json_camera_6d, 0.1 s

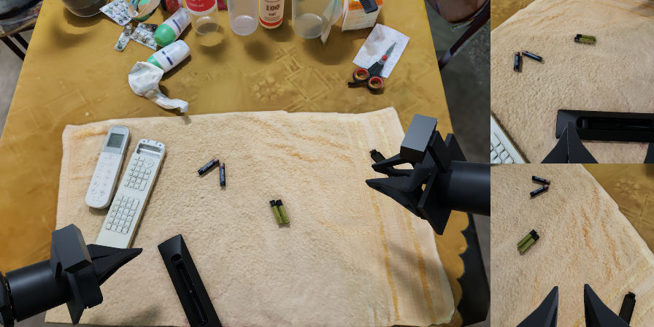R 184 18 466, -60 -8 80, 50 -81 29, 22. L -156 126 470, 75 -17 64, 49 79 -36, 0. Camera 584, -5 -36 -93
{"right": {"position": [0.184, 0.018, 0.466], "rotation": [-0.627, -0.575, -0.525, 0.500, -0.814, 0.295], "gripper": 0.022}, "left": {"position": [-0.156, 0.126, 0.470], "rotation": [0.443, -0.583, -0.681, 0.488, 0.794, -0.362], "gripper": 0.000}}

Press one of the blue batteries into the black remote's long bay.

{"right": {"position": [0.154, -0.002, 0.475], "rotation": [-0.782, -0.363, -0.507, 0.213, -0.920, 0.330], "gripper": 0.023}, "left": {"position": [-0.165, 0.140, 0.482], "rotation": [0.573, -0.450, -0.685, 0.275, 0.893, -0.357], "gripper": 0.000}}
